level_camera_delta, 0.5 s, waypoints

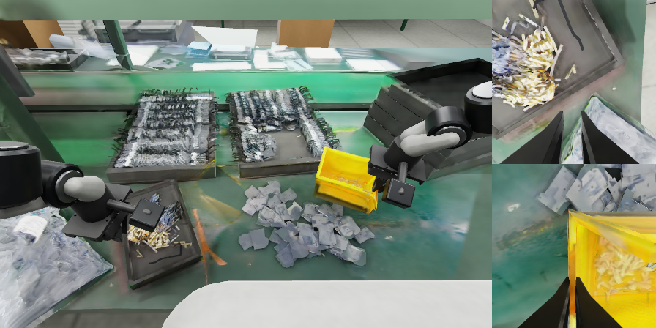R 298 435 346, -8 100 3, -92 -8 39, 4. L -244 432 230, 1 100 0, -18 0 -98, 15. Base. Camera 535, 0 72 70, 100 0 0

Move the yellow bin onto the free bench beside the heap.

R630530490502510500496 L498500500500500499501 B500500500
